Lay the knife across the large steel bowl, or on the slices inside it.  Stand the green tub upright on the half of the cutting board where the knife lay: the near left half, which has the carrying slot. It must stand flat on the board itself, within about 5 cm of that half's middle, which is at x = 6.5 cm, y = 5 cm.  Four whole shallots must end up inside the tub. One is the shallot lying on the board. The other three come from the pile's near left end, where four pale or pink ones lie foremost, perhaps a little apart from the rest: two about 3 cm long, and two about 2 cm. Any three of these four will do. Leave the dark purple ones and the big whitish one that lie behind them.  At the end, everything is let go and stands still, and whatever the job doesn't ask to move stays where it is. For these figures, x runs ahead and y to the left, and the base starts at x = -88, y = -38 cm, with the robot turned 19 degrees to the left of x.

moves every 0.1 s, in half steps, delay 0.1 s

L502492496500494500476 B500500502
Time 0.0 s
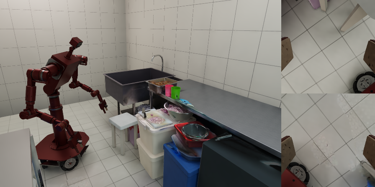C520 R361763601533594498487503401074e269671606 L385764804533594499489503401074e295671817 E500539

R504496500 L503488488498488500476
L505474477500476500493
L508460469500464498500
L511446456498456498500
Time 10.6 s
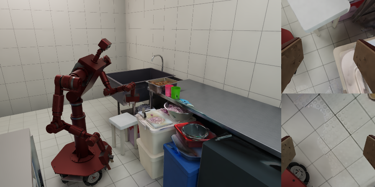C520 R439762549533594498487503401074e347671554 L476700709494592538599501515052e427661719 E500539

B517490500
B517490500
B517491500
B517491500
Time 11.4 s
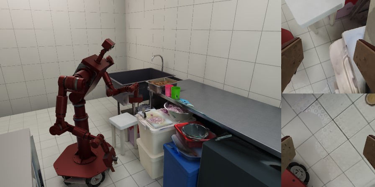C520 R448762543533594498487503401074e356671548 L485700704494592538599501515052e436661713 E500539

B517490500
B517490500
B517490500
B517491500
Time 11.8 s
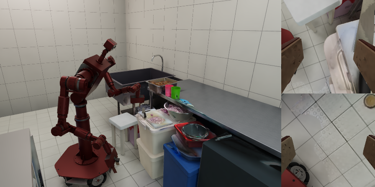C520 R452762540533594498487503401074e360671546 L489700701494592538599501515052e440661710 E500539

B518491500
B518491500
B518491500
B517491500
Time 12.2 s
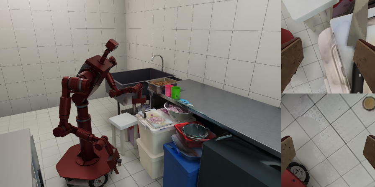C520 R456762538533594498487503401074e364671543 L493700698494592538599501515052e444661707 E500539

B517491500
B517491500
B517490500
B518490500
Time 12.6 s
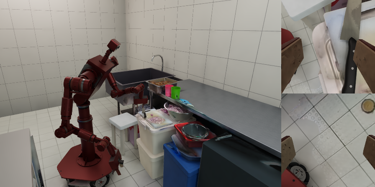C520 R460762535533594498487503401074e368671540 L497700695494592538599501515052e448661705 E500539

B518490500
B518491500
B518491500
B517491500
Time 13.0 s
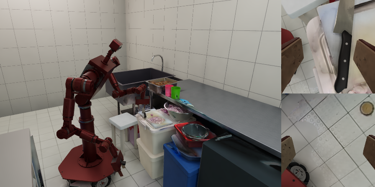C520 R465762532533594498487503401074e372671537 L502700692494592538599501515052e453661702 E500539

B517491500
B517490500
B517491500
B518490500
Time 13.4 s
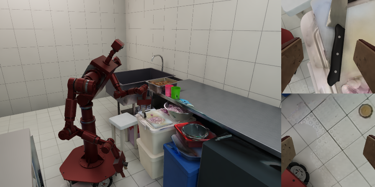C520 R469762529533594498487503401074e377671534 L506700689494592538599501515052e457661699 E500539

B518491500
B518491500
B517491500
B513493500
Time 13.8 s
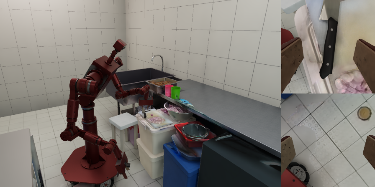C520 R473762526533594498487503401074e381671532 L510700687494592538599501515052e461661696 E500539

B508495500
B504497500
hold
hold
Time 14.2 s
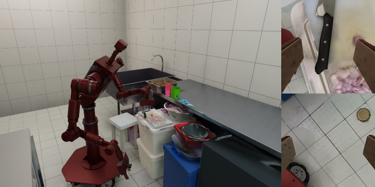C520 R475762525533594498487503401074e383671530 L512700685494592538599501515052e463661695 E503541

hold
E660597
E660597
E615552
E546512
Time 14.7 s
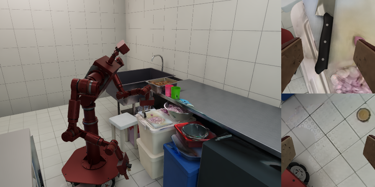C520 R475762525533594498487503401074e383671530 L512700685494592538599501515052e463661695 E524556

E508501
hold
hold
L497508508500502500500
L495518513500506500500
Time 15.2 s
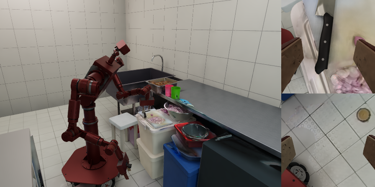C520 R475762525533594498487503401074e383671530 L512701685494592538599501515052e463662696 E532558

L491536524500510500500
L488550534499512497500e485528565
L489556534500508500500e490524569
L493556531
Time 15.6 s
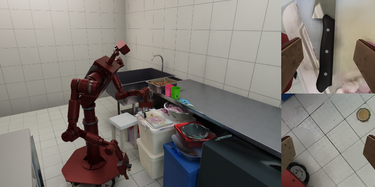C520 R475762525533594498487503401074e383671530 L511709690497593537600500508052e460666703 E532558

L498548523
L498540516
L498526512e503506531
L497516508e510502531
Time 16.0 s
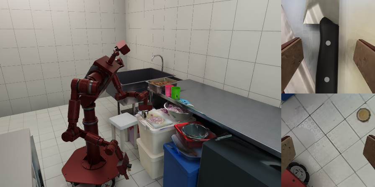C520 R475762525533594498487503401074e383671530 L510718695497593538600500507052e458668709 E532558

L500506504500502500460
L502500501500502500460
L500500500500500500474
L500500500501500498477
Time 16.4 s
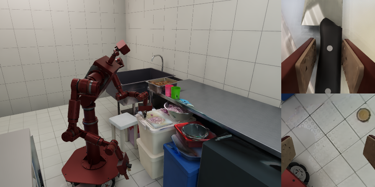C520 R475762525533594498487503401074e383671530 L510720695497593538600501506024e459669713 E532558

L500500500500500500477
L500500500500500500477
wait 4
L501490498
L501482498
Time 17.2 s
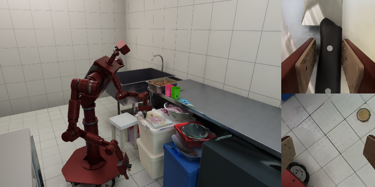C520 R475762525533594498487503401074e383671530 L510720695497593538600500506024e459668713 E532558

L506466489498508499490
L511450481497516501490e529488502
L521434465497526501490e544480495
L527426455497536501490
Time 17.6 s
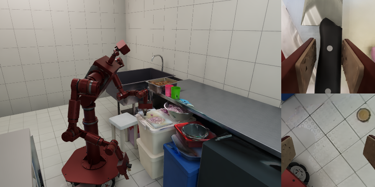C520 R475762525533594498487503401074e383671530 L511711692500593537600501497024e463667712 E532558

L533420444496542500490
L536418437496546500490
L539422435496546500490
L539426435496548500490e565452481
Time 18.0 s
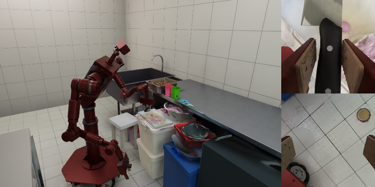C520 R475762525533594498487503401074e383671530 L518695680510594533594502466024e473660707 E532558

L545438431496550500490e567446486
L552448430496550500490
L560466437496546500490
L566480443496544500490
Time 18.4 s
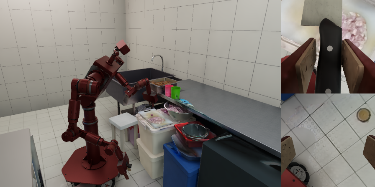C520 R475762525533594498487503401074e383671530 L528683665520595523574501433024e486650703 E532558

L571492469498532499490
L572500490500520500490e546456519
L577508511501508498490e543460527
L583512529
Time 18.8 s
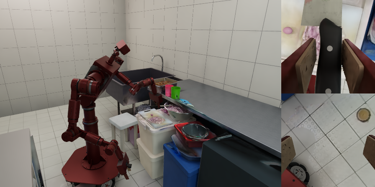C520 R475762525533594498487503401074e383671530 L543682659524596517558500418024e494641704 E532558

L580516532
L580516532501500498490
L581514534
L581514534501500496490
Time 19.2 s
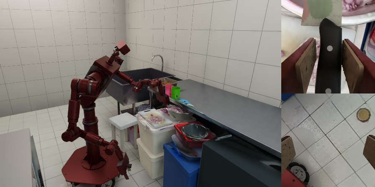C520 R475762525533594498487503401074e383671530 L561685666525595518557500418024e500635707 E532558

L571512528
L557510523
L541506515
L527502508501500498490
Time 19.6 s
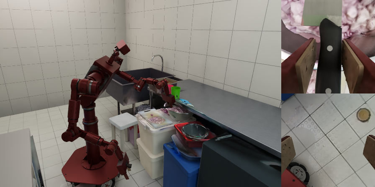C520 R475762525533594498487503401074e383671530 L575688673526595519558500418024e503630707 E532558

L514500503e508484501
Le507490505
hold
hold
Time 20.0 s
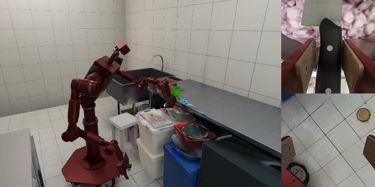C520 R475762525533594498487503401074e383671530 L577689672527595519557500418024e505627707 E532558

hold
L500502500
L499506502
L499512502
L498516499502498501490
L498512499
L498506499
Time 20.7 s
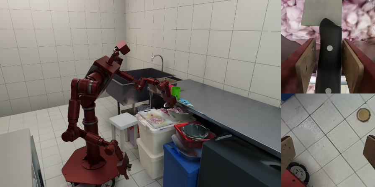C520 R475762525533594498487503401074e383671530 L577691673526594520558501418024e504628706 E532558

L500504500500500500519
L500502500500500500519
L500502500500500500510e505492508
Le505492508
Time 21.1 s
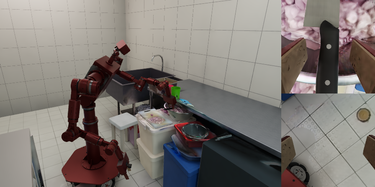C520 R475762525533594498487503401074e383671530 L577692673527594520558501418043e504628706 E532558

hold
hold
hold
hold
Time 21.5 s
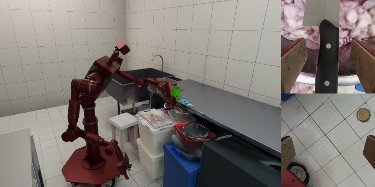C520 R475762525533594498487503401074e383671530 L577692673527594520558501419043e504627707 E532558

hold
hold
hold
L499492497
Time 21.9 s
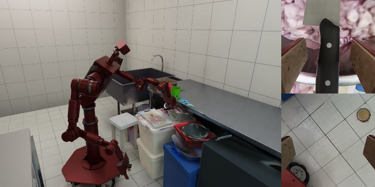C520 R475762525533594498487503401074e383671530 L577692673527594520558501418043e505627707 E532558

L495484496
L493464495500502500500
L493450495500504500500
L496428499501510503500
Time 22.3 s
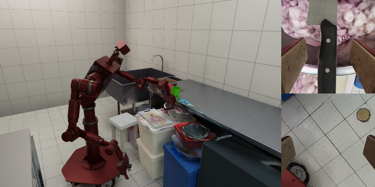C520 R475762525533594498487503401074e383671530 L576686672527594520557501418043e506625708 E532558

L499410502501516503500
L508398507501524503500
L515394512500528504500
L521396518500528504500
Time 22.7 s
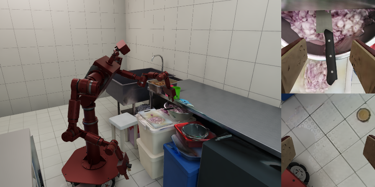C520 R475762525533594498487503401074e383671530 L576667673527595517544503410043e510617711 E532558

L523398525500530504500
L528414540500530506500
L534428553502530507500
L533450555502526505500
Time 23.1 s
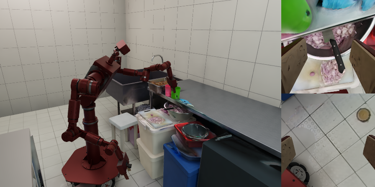C520 R475762525533594498487503401074e383671530 L582648679526596511521506402043e514605716 E532558

L533466555501522503500
L523482541499516502500
L514490526499508502500
L506496513
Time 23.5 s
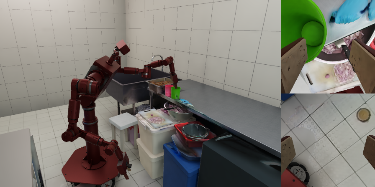C520 R475762525533594498487503401074e383671530 L587642690525597508506507400043e516599721 E532558

L503498503
L500500500
hold
hold
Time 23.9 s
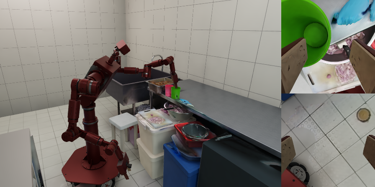C520 R475762525533594498487503401074e383671530 L588641691524597508505507400043e516598722 E532558

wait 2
L504510501
L506520500
L508536501
L512550502
L512550502
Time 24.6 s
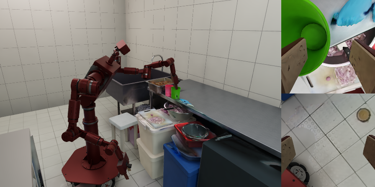C520 R475762525533594498487503401074e383671530 L590647691524597507505506400043e515600722 E532558

L509546503
L506530502
L504518501
L502508501500502500460
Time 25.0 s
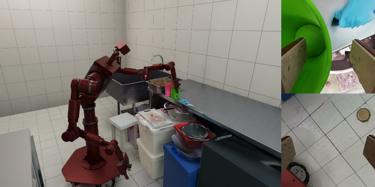C520 R475762525533594498487503401074e383671530 L591655691524597507505506400043e515604721 E532558

L500502500500502500460
L500500500500500500483
L500500500500500500494
L500500500500500500494
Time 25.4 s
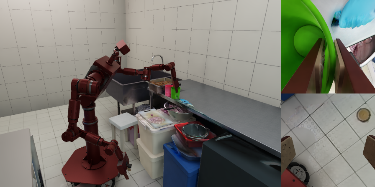C520 R475762525533594498487503401074e383671530 L592655691524597507504506400007e515604721 E532558

L500500500500500500494
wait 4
L501494498
L500490496
L485488488
L470484483
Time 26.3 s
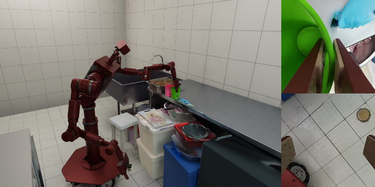C520 R475762525533594498487503401074e383671530 L591654691524597507504507400006e515604721 E532558

L449484477
L429486472502500501495
L418498474
L411506476503500499495
